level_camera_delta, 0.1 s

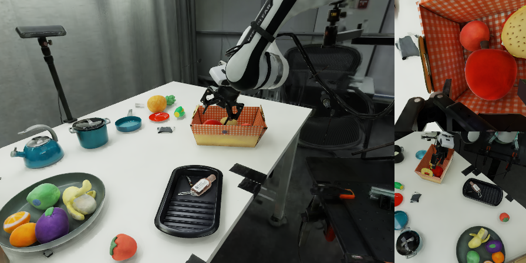R 54 372 772, -35 90 26, 87 42 -25, 83. Camera 472, -1 48 88, 100 3 0

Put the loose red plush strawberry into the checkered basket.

R504437454494512496501
